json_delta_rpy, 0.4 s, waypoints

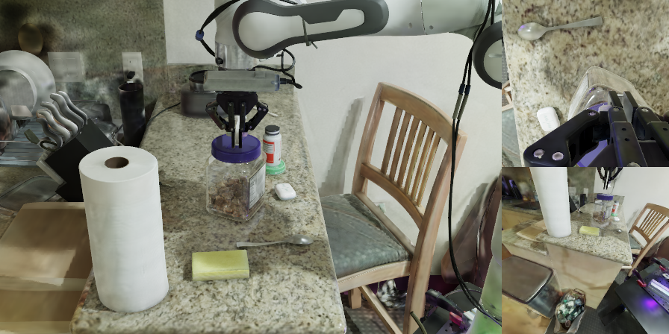R 553 199 220, -1 1 -100, 72 69 0, 8. Camera -205 948 731, 61 -64 -47, -72 -70 1

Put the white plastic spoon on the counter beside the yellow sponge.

{"arm": {"position": {"x": -133.1, "y": 0.3, "z": -0.7}, "rotation": {"roll": 0.6, "pitch": 0.8, "yaw": 30.4}, "grip": 0.00}}
